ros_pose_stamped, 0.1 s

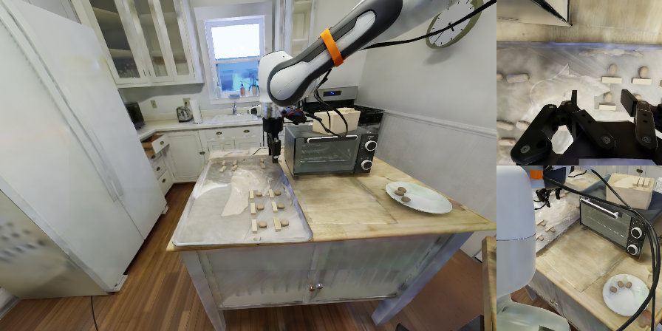R 688 61 157, 2 -4 -100, -82 56 -4, 66. Camera 298 483 428, 71 -53 -47, -63 -78 -7
pose: {position: {x: 0.6879, y: 0.0607, z: 0.1572}, orientation: {x: -0.466, y: 0.884, z: -0.020, w: 0.001}}
gripper: {position: 0.0661}

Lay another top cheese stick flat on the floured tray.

pose: {position: {x: 0.6682, y: 0.0145, z: 0.2032}, orientation: {x: -0.493, y: 0.870, z: 0.001, w: -0.003}}
gripper: {position: 0.0664}
